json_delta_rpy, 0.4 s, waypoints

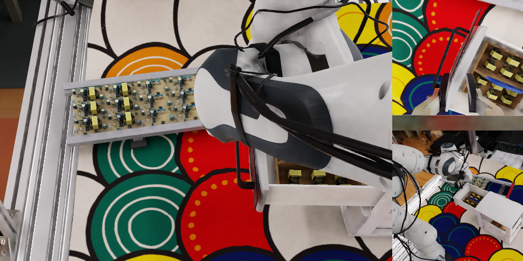R 416 78 211, 0 0 -100, 35 -94 0, 23. Camera -7 207 892, 54 -3 -84, -2 -100 2

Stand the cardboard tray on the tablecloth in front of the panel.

{"arm": {"position": {"x": -2.5, "y": -44.6, "z": -2.0}, "rotation": {"roll": -0.1, "pitch": -0.1, "yaw": 25.7}, "grip": 0.28}}
